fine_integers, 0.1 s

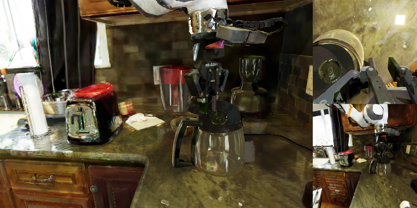R 586 -59 220, -4 -6 -100, -99 -10 4, 27. Camera 225 -405 373, 50 82 -28, 84 -54 -6
58619,-5870,21962,22798,-20558,250,2722

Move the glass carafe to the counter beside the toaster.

61142,-4778,22367,24488,-18202,-470,2741
